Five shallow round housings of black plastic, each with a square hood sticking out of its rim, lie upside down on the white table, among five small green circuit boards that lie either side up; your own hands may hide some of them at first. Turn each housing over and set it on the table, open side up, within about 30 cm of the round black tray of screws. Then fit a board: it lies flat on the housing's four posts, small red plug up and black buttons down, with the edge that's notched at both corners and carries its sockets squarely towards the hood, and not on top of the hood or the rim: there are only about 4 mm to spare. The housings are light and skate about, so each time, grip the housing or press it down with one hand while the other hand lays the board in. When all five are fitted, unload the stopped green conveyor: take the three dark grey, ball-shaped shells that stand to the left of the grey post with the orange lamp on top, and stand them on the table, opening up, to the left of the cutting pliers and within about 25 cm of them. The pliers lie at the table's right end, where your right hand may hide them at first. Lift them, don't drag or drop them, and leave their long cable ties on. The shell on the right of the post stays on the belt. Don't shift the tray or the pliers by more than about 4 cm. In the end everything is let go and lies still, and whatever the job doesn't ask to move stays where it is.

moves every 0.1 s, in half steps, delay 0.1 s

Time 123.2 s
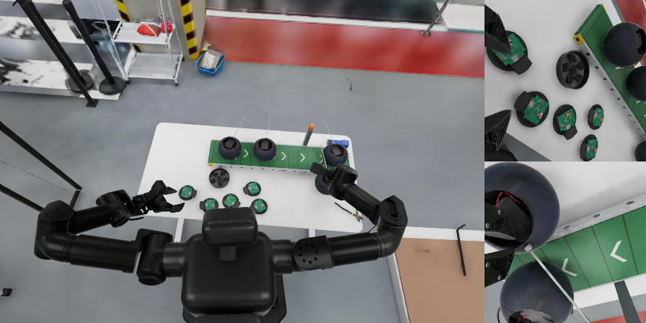C561 R623820407520584550539446575015e625721306 L434814373557571542559500419072e366703298

R488446493504498499500
R465442509506490499500
R449446519508486498500
R423456538510476498500
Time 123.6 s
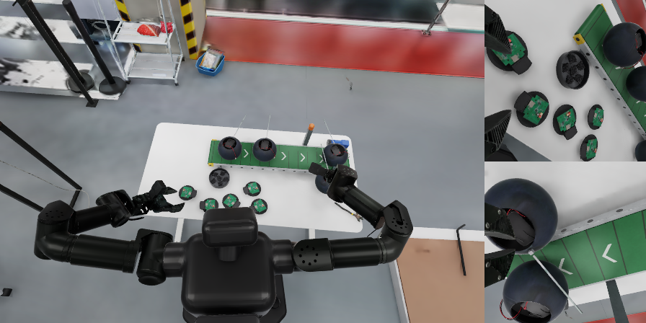C561 R616811406517584551534446577015e625720303 L434814373557571542559500419072e366703298

R410468552510472498500
R396476560508468500500
R393476565510466498500
R397478564510468498500
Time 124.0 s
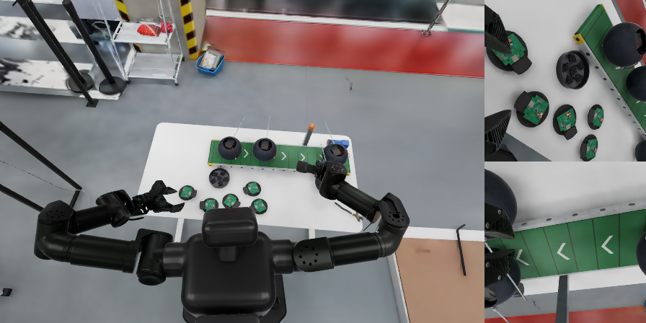C561 R595807416506581558516442580015e623719310 L434814373557571542559500419072e366703298

R395480564510468498500
R397480564510468498500e477510555
R393480565510466498500e475514554
R392482563508468500500
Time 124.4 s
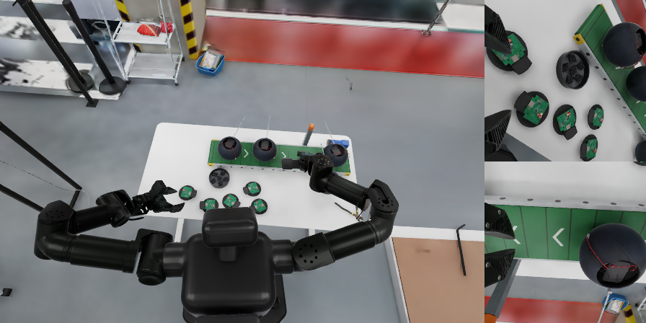C561 R573805427492579561496438579015e618719322 L434814373557571542559500419072e366703298

R394482562508468498500
R395478564510468498500
R394480562510468498500
R407480557508472498500
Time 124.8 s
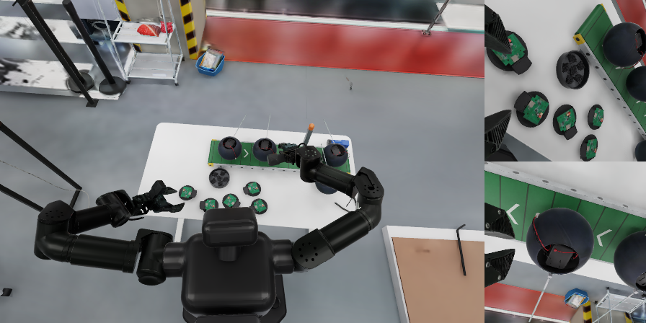C561 R550803438478576561477435573015e611720334 L434814373557571542559500419072e366703298

R420482551508476498500e461514543
R446484541508484500500e474516527
R463488526504490501500
R484488519
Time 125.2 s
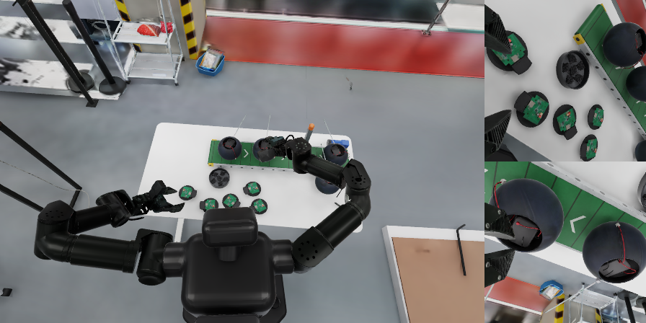C561 R537802444470575559467434568015e605722341 L434814373557571542559500419072e366703298

R493486514
R501488510
R500488508
R500488508
R500490508
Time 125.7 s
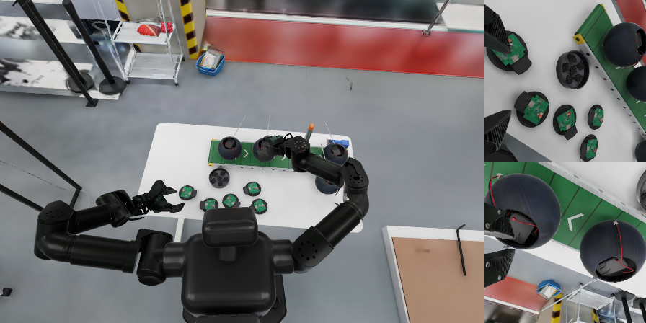C561 R536801445470575559466434567015e604722342 L434814373557571542559500419072e366703298

R500494506
R500496502
hold
hold
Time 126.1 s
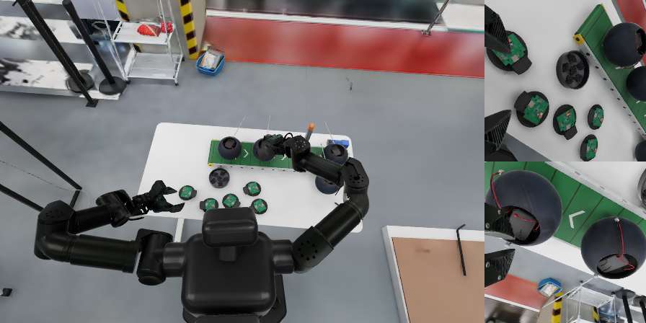C561 R536800446470574560466433566015e604722342 L434814373557571542559500419072e366703298

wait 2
R499510511
R495520520
R490536525
R487542530
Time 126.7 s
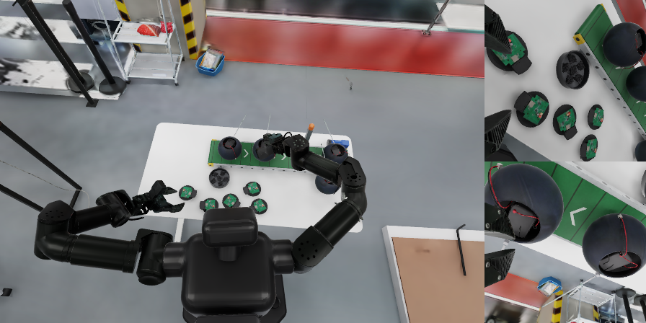C561 R535803450470574560466433566015e601723345 L434814373557571542559500419072e366703298

R488540526
R490534519
R493528512
R494524508
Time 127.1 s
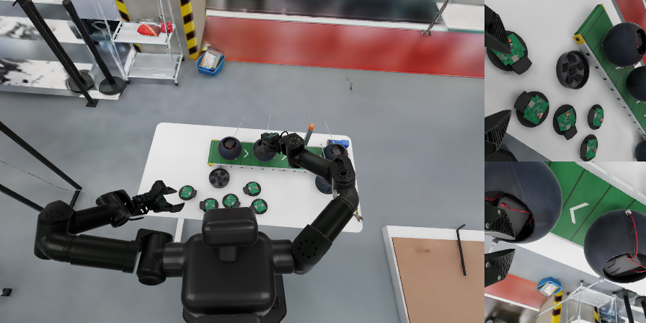C561 R534809455470574560466433566015e596726348 L434814373557571542559500419072e366703298

R495516503498500500492
R496512499498500500492
R499508496500500500487
R499504496500500500492
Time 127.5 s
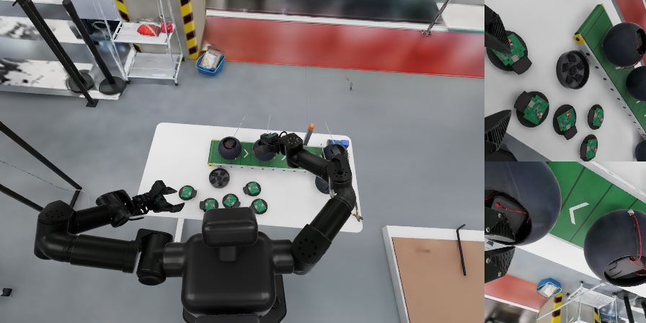C561 R533811455470574560466433566005e594727349 L434814373557571542559500419072e366703298

R500502498500500500496
hold
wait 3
R499496496
R501488496
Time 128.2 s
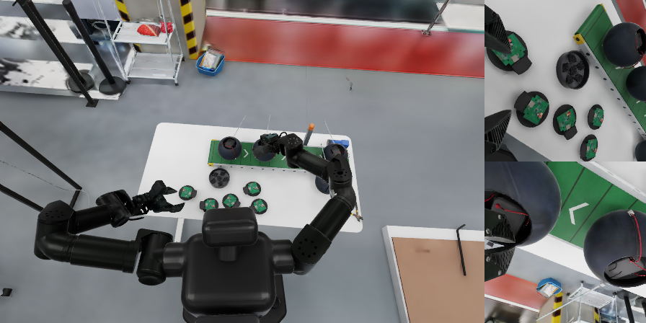C561 R533811455470574560467433566005e595727349 L434814373557571542559500419072e366703298

R507476486
R512466481
R524462463
R536458447
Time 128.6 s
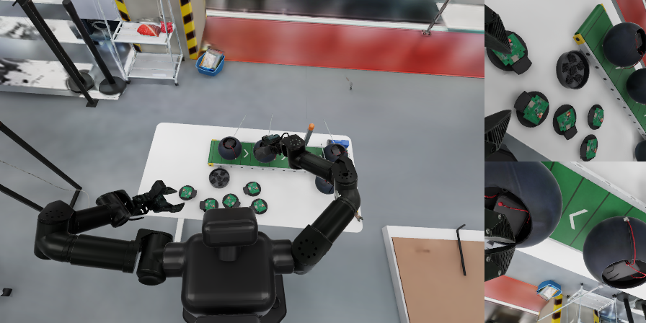C561 R536808449470575559466434567005e601725344 L434814373557571542559500419072e366703298

R552464431500500500496
R560468421
R565472417
R567476417e565500399
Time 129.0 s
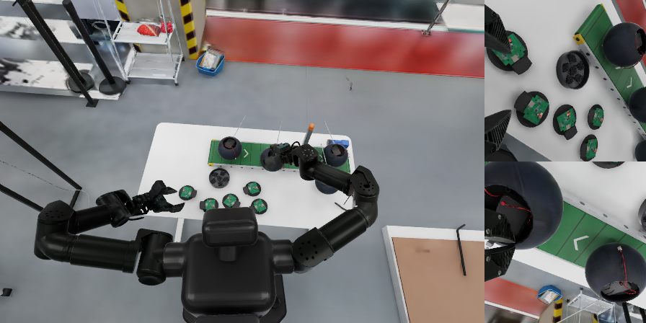C561 R548805431470576558466435568005e614722329 L434814373557571542559500419072e366703298

R572480420502498500496e555502393
R575484423
R583488427
R586492426500502500496
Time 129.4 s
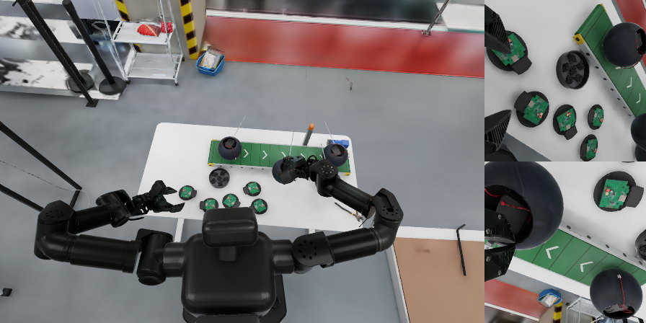C561 R563803413470576557464436568005e624721307 L434814373557571542559500419072e366703298

R586494426
R586492426501500498496
R586494426
R588496426500502500496
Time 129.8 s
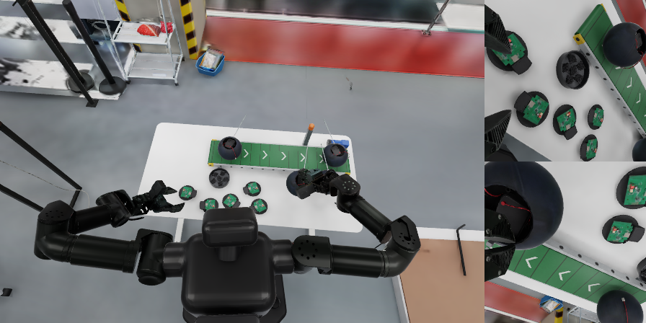C561 R580804396470578555463437568005e627720285 L434814373557571542559500419072e366703298

R591494427
R593492429501502498496e487468425
R594496432e487464439
R597500434499502496496
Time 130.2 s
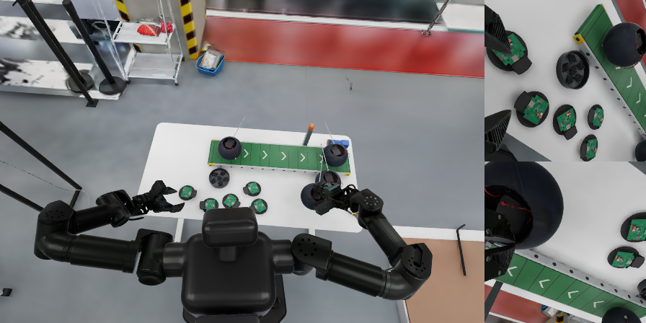C561 R597805379469578554462437568005e625716269 L434814373557571542559500419072e366703298

R602508441
R603508449500502498496
R591522462
R580532475
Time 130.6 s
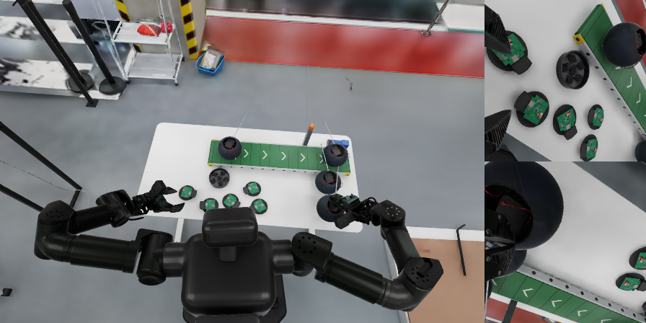C561 R616808367471580553461439570005e623713265 L434814373557571542559500419072e366703298

R548536488e509496527
R524538496e507496529
R509528502
R505518503
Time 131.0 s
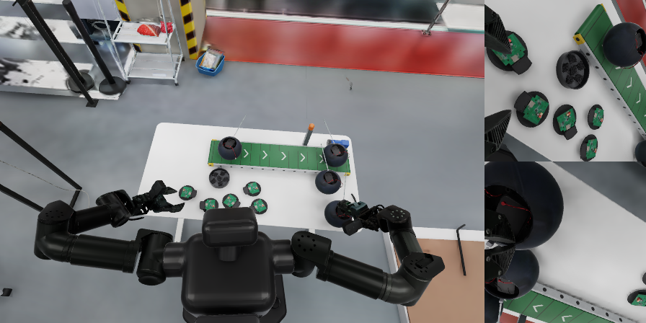C561 R623817364471580553461440570005e624713268 L434814373557571542559500419072e366703298

R501504506
R500498508
R500494508
R500494508
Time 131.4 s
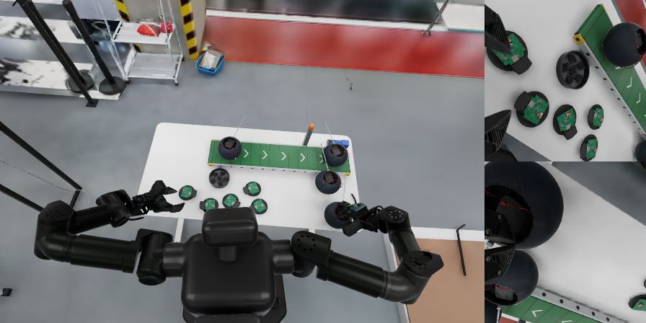C561 R623818364471580553462440570005e625713269 L434814373557571542559500419072e366703298

R502494508
R502494508
R502494508
R500494506
R499496504
hold
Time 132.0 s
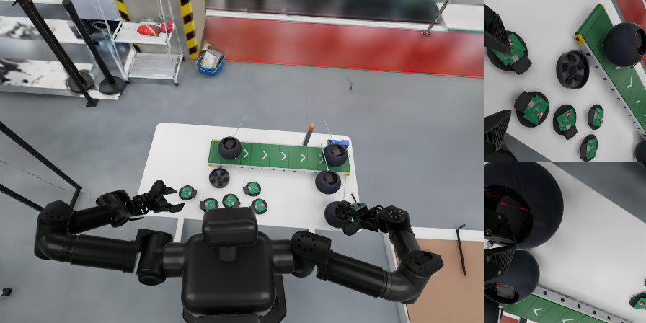C561 R623817364471580553462439570005e625713269 L434814373557571542559500419072e366703298

hold
R500506502
R500514500
R500524498
R501528496
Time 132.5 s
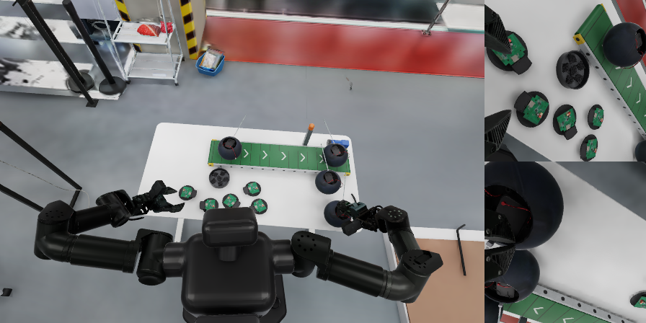C561 R623819365471579554462438569005e625714270 L434814373557571542559500419072e366703298

R500522494
R503520489
R504518484495500497496
R504518484493500498496
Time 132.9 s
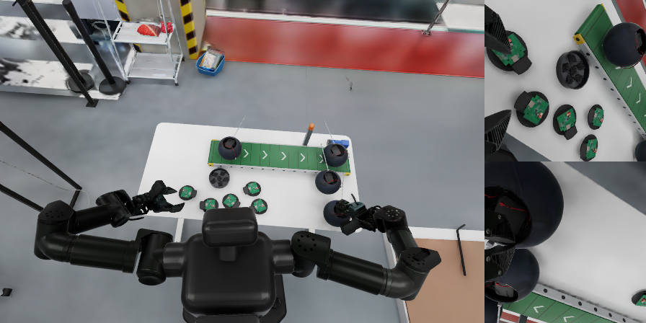C561 R623820367470578556463437568005e625715272 L434814373557571542559500419072e366703298

R504516483493498498496
R506516482495498497496
R506516482495500497496
R506516482495500497496
